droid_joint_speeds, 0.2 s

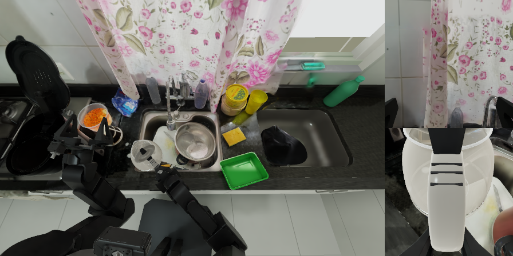R joints -7 14 45 -124 -17 0 58, 416 53 116, 53 69 -50, 79 -61 0, 26. L joints 18 0 14 141 10 -9 -50, 489 243 412, 94 2 35, 2 -100 0, 99. Torso joints 19. Base. Camera 289 -117 832, 45 6 -89, 13 -99 0

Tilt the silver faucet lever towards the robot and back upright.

[0.00, 0.00, 0.00, 0.00, 0.00, 0.00, 0.00, 1.00, 0.00, 0.00, 0.00, 0.00, 0.00, 0.00, 0.00, 0.01, 0.000, 0.043, -0.025, -0.01]
